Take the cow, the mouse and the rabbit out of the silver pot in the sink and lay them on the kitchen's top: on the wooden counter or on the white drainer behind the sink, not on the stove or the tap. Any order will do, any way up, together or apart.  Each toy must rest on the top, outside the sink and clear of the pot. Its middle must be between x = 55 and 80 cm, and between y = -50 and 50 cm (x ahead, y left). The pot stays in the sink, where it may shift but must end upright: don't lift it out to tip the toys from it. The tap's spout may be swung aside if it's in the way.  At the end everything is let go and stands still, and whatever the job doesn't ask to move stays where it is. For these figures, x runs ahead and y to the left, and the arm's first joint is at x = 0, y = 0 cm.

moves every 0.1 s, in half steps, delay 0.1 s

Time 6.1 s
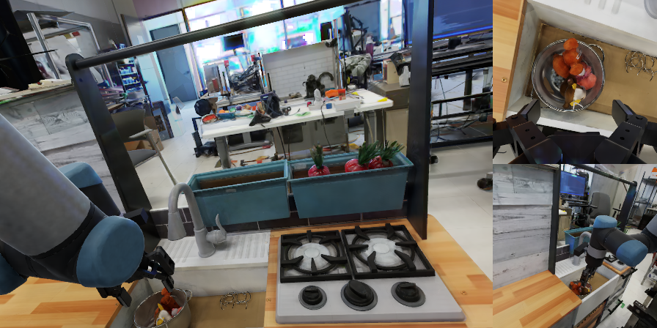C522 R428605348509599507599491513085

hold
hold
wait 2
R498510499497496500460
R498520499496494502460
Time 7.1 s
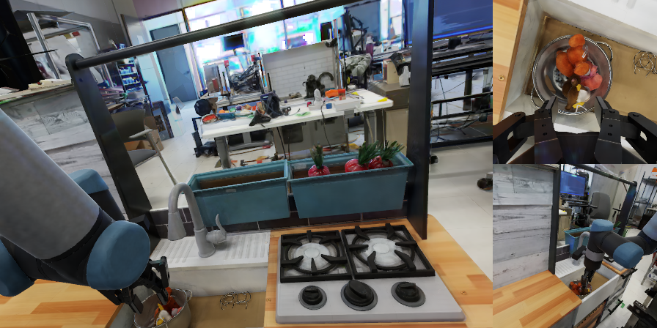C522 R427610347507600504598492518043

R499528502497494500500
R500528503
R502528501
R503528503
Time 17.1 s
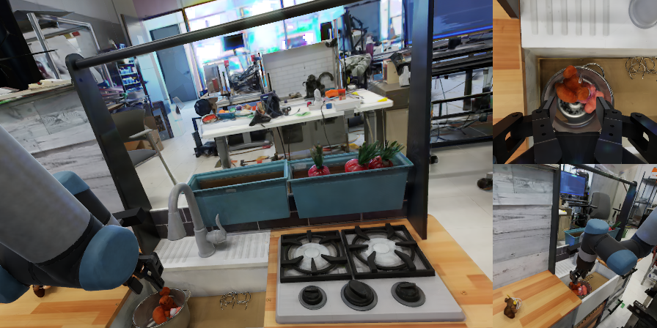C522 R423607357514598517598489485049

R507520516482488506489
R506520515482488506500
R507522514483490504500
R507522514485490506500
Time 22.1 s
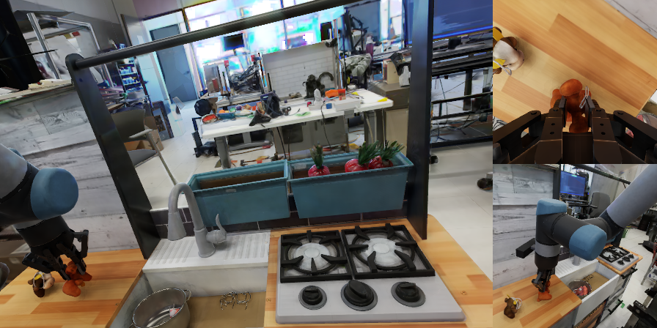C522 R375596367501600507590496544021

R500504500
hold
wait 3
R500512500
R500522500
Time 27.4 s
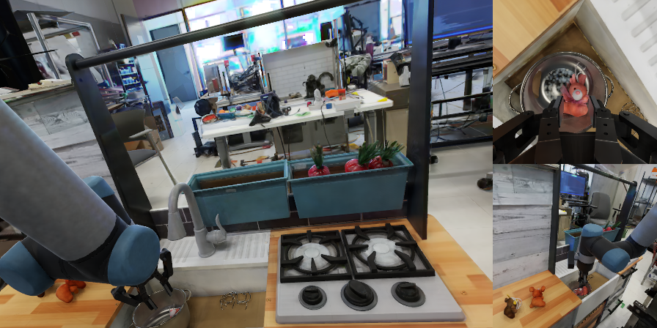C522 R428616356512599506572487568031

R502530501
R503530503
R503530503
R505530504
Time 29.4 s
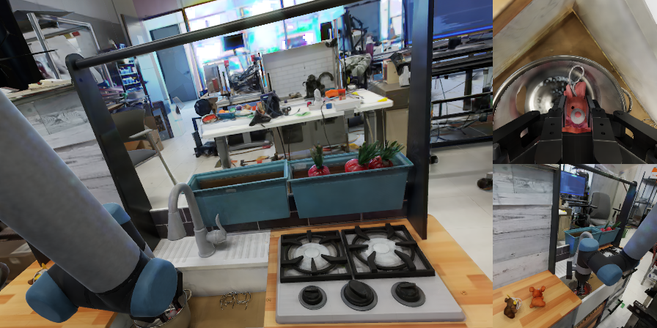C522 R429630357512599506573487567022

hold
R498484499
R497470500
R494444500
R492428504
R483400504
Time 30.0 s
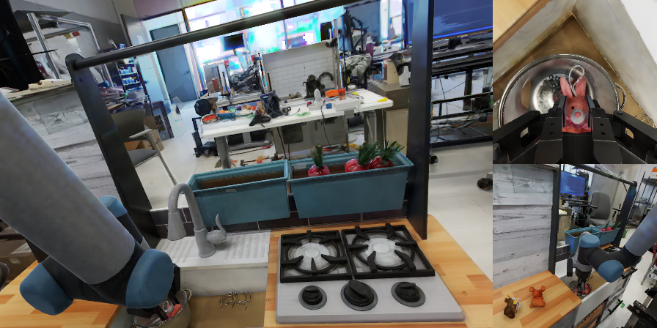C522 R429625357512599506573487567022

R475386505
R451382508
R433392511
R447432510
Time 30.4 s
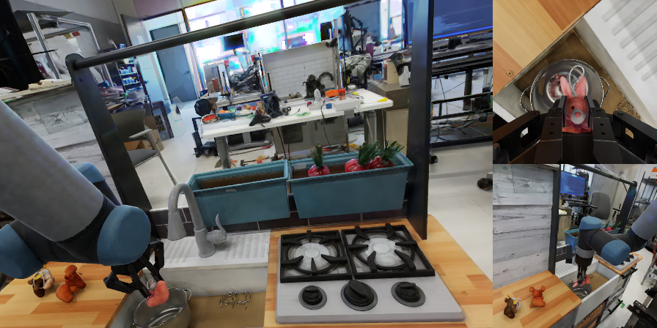C522 R423606357512599506573487567022

R475468505
R497496500
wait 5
R441504523505492507490
R327510558516476519490
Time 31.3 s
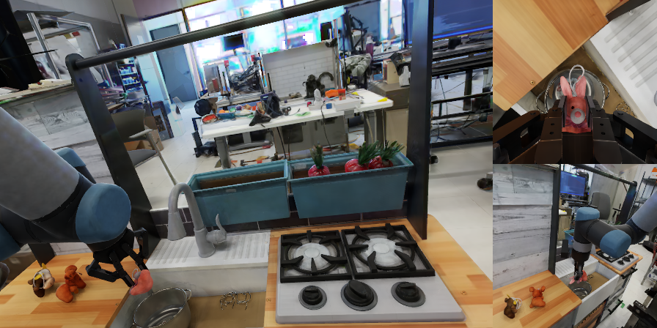C522 R418600359512599506573487567022

R276514567519470524490
R346510540513480516490
R450506510503494505490
hold
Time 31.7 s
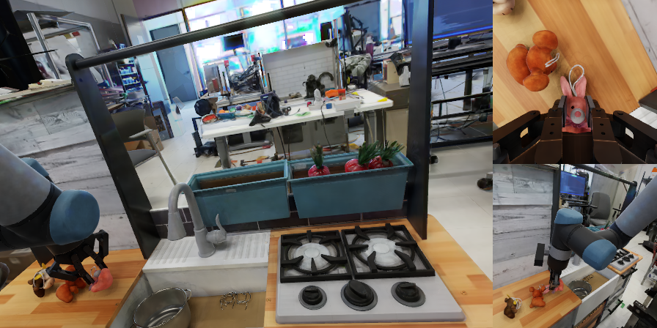C522 R389601367500599516564488576022

R502504501
R502504501
R502504501
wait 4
R501510498
R501520498
R500522500
R500516500
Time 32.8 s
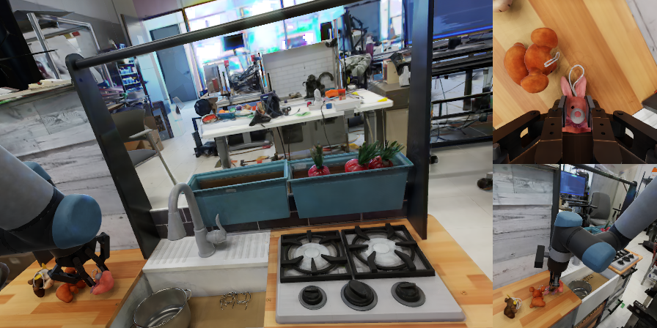C522 R389604367500599516564488576022

R502508501500500500520
R500502500500500500520
R500498500500500500520
R498494499500500500514
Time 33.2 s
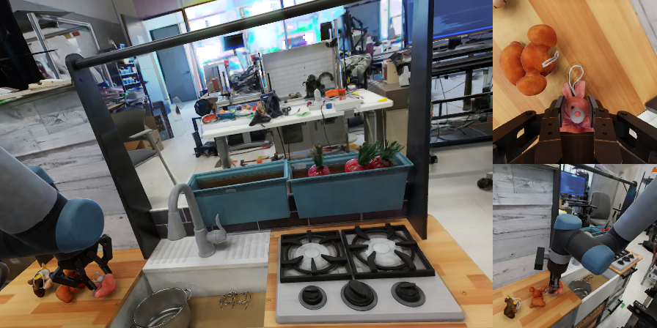C522 R389605367500599515564488576034

R500474497
R501456493
R500432494500500500540
R498422496500500500540
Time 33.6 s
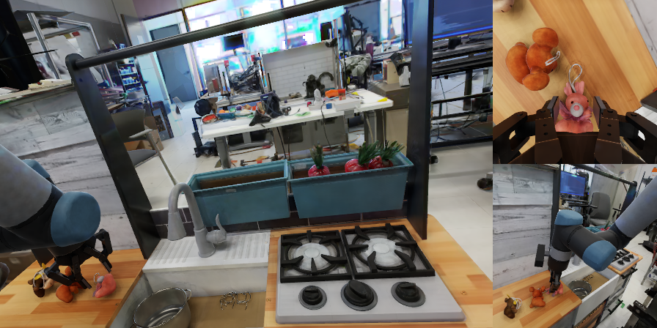C522 R389601367500599515564488576042

R498414499502500501540
R498414499503500500532
R498444499501500498520
R500472500500500500509
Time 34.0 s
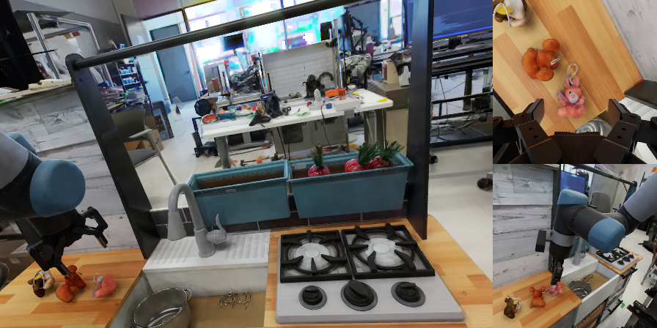C522 R389587367500599516564488576081

R498496499
R498496499
R498496499
R498496499
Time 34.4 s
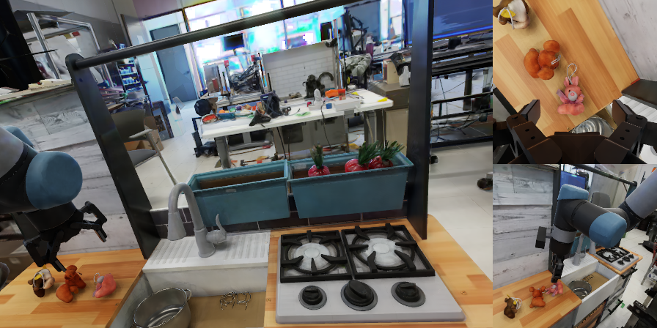C522 R389586366499599516564488576085

R499496502
hold
hold
hold
hold
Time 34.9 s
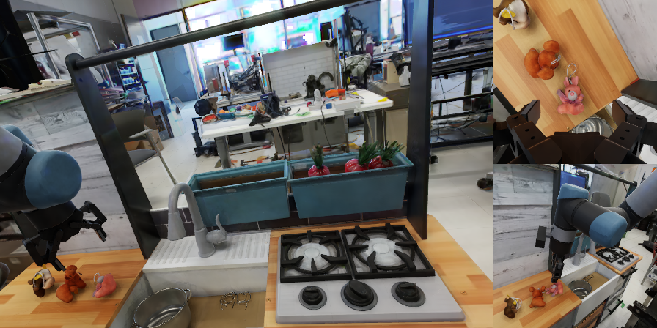C522 R389585366499599516564488576085

hold
hold
hold
hold
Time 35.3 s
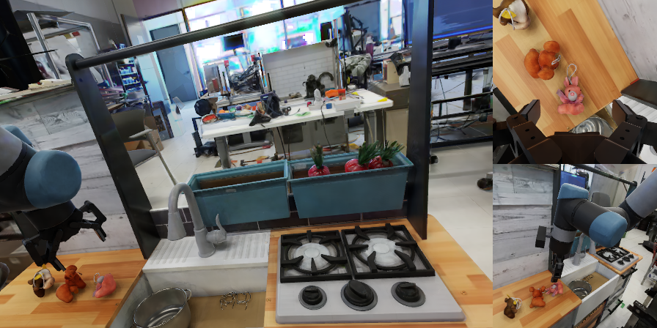C522 R389585366499599516564488576085

hold
hold
hold
hold
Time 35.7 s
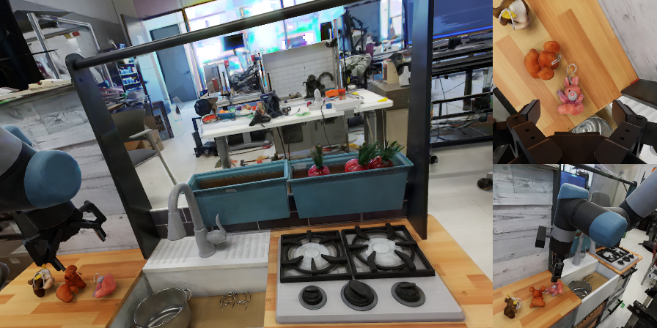C522 R389585366499599516564488576085

done
